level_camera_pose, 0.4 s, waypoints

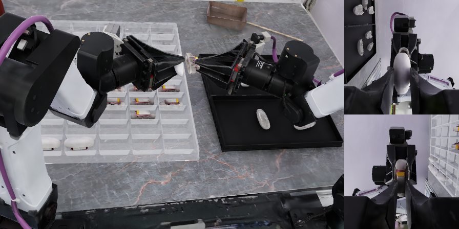R 148 536 585, -91 4 42, 2 100 -5, 13. L 92 538 579, 77 5 64, 2 -100 6, 22. Camera 713, 12 77 63, 99 -16 0
R537634396409504542502600495013 L523634395577505564502400506022

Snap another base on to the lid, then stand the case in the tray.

R537633397410502544501600498000 L523633396575502567500400503000
